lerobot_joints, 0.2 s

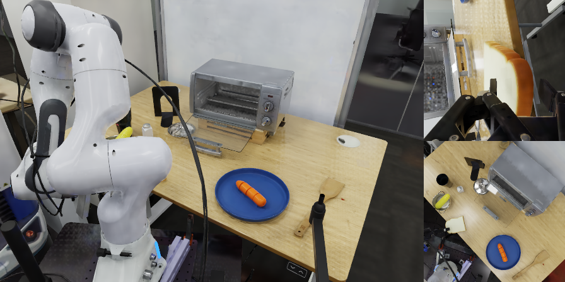R joints 20 34 37 -148 -73 89 92, 280 101 13, 51 -79 -33, -19 28 -94, 56. Camera -505 -272 736, 82 9 -56, 11 -99 0
{"j1.pos": 20.1, "j2.pos": 34.3, "j3.pos": 37.4, "j4.pos": -148.1, "j5.pos": -72.6, "j6.pos": 88.7, "j7.pos": 91.9, "grip.pos": 63}

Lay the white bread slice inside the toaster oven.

{"j1.pos": 19.6, "j2.pos": 33.6, "j3.pos": 37.8, "j4.pos": -148.7, "j5.pos": -72.6, "j6.pos": 89.3, "j7.pos": 91.8, "grip.pos": 62}
